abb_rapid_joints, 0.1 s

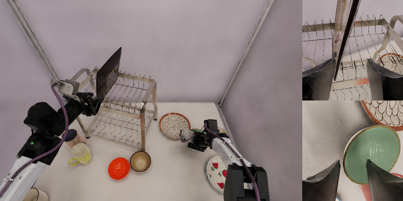R joints -5 94 60 -31 -22 -80, 375 -306 77, 44 33 -84, 90 -23 38, 41. L joints -16 69 76 0 10 -2, 382 174 452, 90 -42 9, -42 -91 0, 49. Camera -51 -56 877, 69 1 -72, 1 -100 0
T_ROB_R: MoveAbsJ [-4.9,93.5,59.9,-31.0,-21.8,-80.3], vmax, fine, tool0;
T_ROB_R: g_MoveTo 40.9;
T_ROB_L: MoveAbsJ [-15.8,69.0,76.4,0.3,10.0,-1.7], vmax, fine, tool0;
T_ROB_L: g_MoveTo 49.3;

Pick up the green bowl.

T_ROB_R: MoveAbsJ [-5.1,96.5,57.6,-28.5,-22.3,-80.8], vmax, fine, tool0;
T_ROB_R: g_MoveTo 38.2;
T_ROB_L: g_MoveTo 50.0;
